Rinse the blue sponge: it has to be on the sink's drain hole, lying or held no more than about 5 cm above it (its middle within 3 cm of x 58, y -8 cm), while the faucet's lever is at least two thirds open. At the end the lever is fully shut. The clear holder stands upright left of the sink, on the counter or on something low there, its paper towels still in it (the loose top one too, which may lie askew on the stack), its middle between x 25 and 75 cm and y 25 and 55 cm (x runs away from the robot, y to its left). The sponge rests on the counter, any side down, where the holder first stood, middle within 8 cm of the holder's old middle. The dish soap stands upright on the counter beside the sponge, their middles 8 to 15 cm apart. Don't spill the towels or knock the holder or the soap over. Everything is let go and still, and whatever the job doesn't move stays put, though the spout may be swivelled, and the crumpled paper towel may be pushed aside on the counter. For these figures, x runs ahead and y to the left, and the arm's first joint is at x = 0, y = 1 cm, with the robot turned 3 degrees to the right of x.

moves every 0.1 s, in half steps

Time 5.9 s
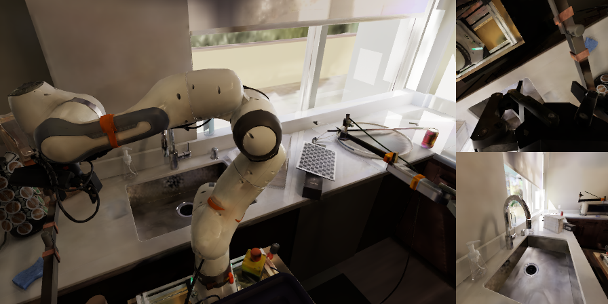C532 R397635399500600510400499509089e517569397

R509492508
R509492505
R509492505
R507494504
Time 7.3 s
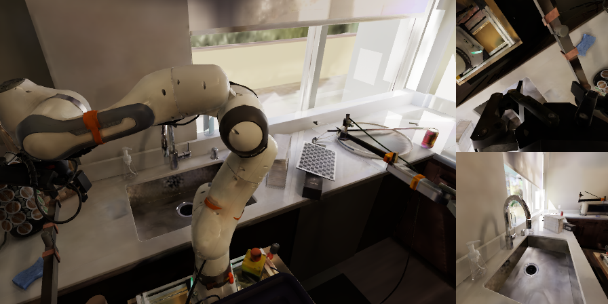C532 R390633398503599511401501516089e508566398

R405502475500512497500
R395498471500514497500
R415500474500510497500
R412502474500510497500
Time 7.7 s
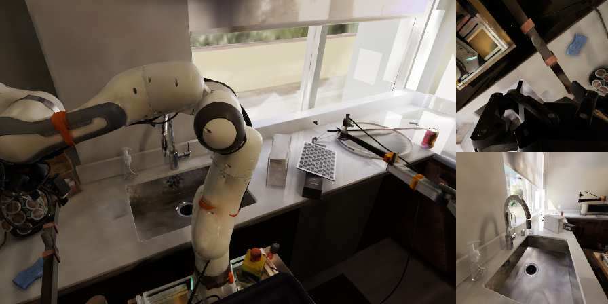C532 R378633395504599512402502522089e495564397

R410502475498512496500
R403498474498514496500
R422498478498512496500
R418508479498512496500
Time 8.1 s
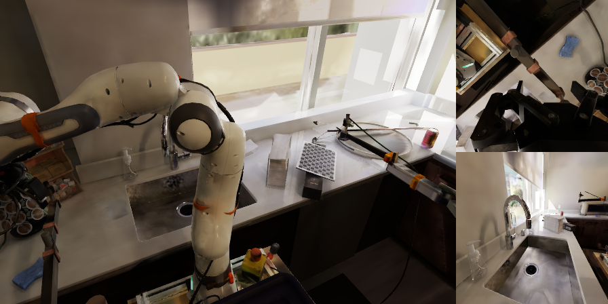C532 R367633393506599512404502528089e482565396

R415516479500514494500
R405522478500516494500
R423520482498512496500
R423532488498512496500
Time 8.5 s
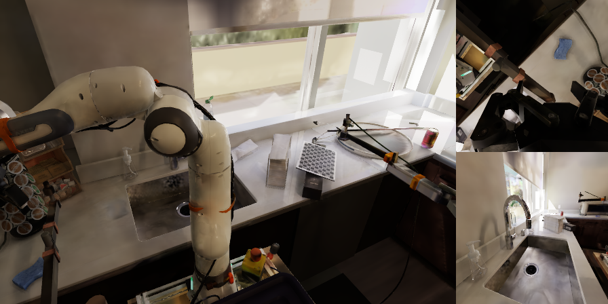C532 R356636390508599511406504535089e469567395

R425544492500512494500
R421552493500514494500
R436544494498512496500
R443554498498512496500
